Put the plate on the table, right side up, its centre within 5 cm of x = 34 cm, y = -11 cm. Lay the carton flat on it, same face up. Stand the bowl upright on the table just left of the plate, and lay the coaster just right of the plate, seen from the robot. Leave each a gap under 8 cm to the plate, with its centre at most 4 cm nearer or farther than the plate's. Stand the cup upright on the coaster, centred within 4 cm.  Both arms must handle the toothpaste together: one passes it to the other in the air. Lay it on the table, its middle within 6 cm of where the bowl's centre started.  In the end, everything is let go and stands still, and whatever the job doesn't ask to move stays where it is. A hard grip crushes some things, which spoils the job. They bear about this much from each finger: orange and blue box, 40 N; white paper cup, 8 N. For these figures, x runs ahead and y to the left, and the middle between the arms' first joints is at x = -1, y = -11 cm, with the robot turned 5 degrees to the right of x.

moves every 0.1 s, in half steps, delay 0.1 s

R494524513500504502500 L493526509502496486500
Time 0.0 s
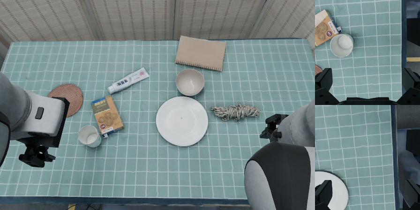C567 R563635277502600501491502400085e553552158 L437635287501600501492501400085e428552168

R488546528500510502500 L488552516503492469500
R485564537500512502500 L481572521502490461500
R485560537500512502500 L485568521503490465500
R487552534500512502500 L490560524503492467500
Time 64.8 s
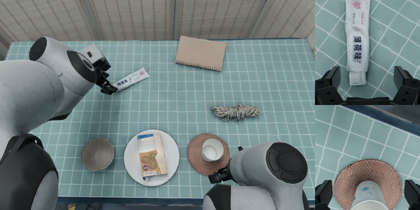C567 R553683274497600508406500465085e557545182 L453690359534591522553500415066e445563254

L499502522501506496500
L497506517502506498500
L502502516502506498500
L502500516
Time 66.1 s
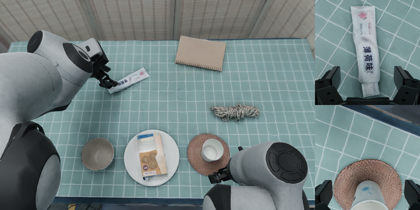C567 R553683274497600508406500465085e557545183 L453690365540589521547500412066e444567259

R472498551505480505481 L508554497500490500500
R462500567505478507485 L510572498500490502500
R467502564503478508494 L510566502500494502500
R467500560503478508500 L505548507
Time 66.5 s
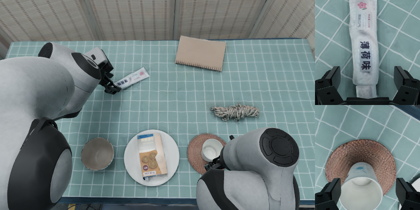C567 R547682284492599510412498453065e558544191 L455701364538590523552500415066e445571263

R465500562505478507500 L501542508
R465502562505478505500 L501528504502500498460
R467502562505478505500 L503516504502500500460
R469500561503478508500 L500504502500500500460
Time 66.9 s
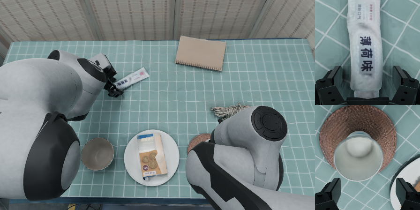C567 R539681297486598512422496438065e556545203 L455709365538589524553500415058e446576267

R469500561503478508500 L500502502500500500460
R467500562503478508500 L500502502500500500460
R465500562503478506500 L500502500500500500464
R467500562503478506500 L500502500500500500468
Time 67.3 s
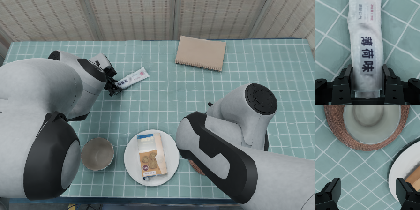C567 R532681309479597512434494425065e553547213 L455709365538589524553500415032e445576267

R469500563505478507500 L500502500500500500468
R469502560505478507500 L506472499500500500468
R469502560503480506500 L512444498
R482502537501488504500 L512448498
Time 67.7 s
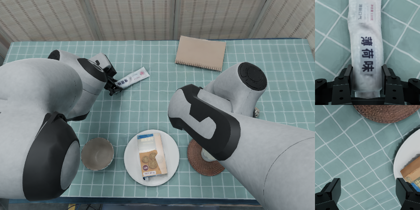C567 R525680322472596511447494415065e549550222 L456706366538589524553500415032e446575266

R482502539503486504500 L523466492498512500490
R479502546505480505500 L535484491498526500490
R465502564505478507500 L552474496500530500490
R466504566503478506500 L556472497500530500490
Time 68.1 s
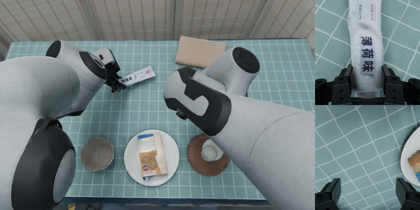C567 R519679331468594509459495409065e547553229 L463699365541589519542500409032e446571263

R469502561503478506500 L556482493498530500490
R469500561503478506500 L556484495498528500490
R469502563503478508500 L552482498500528500490
R469504563505478505500 L554482494500528500490
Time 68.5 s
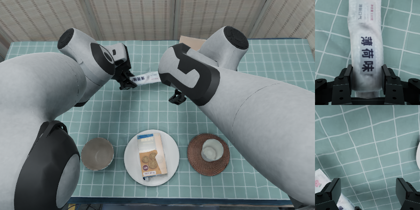C567 R512679343462592506476496403065e545559239 L475695363544589509520500402032e448571262

R471502559505480505500 L550482496500526500490
R477500548503484504500 L542484497500522500490
R483502537501488504500 L532488497498518500490
R495504521500494502500 L516494498498510500490
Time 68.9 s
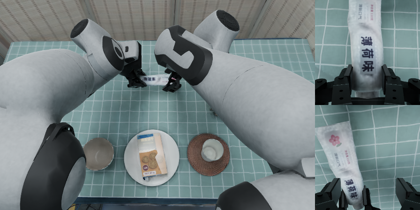C567 R505678354457590503489498401065e544566248 L485693362546589501502500400032e450572263

R495506517500494500500 L502496502
R493504517502492500500
R491504522502492500500
R497506517
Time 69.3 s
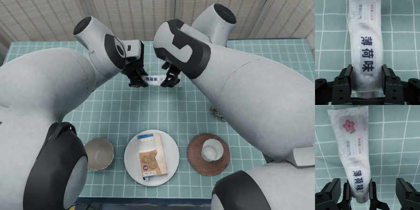C567 R503678358456590502495499400065e544569251 L486692362545589500500500400032e450573263

R498506514500496500500
R496502515500494500500
R496504515
R498506514500496500500
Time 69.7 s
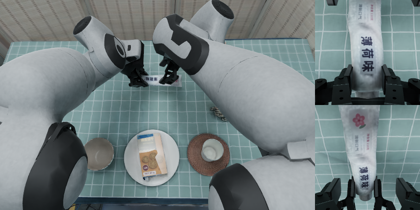C567 R502678361455589500499500400065e544572253 L486692362545589499499500400032e450573263

R499506508
R503506504
R504504501
R502504500
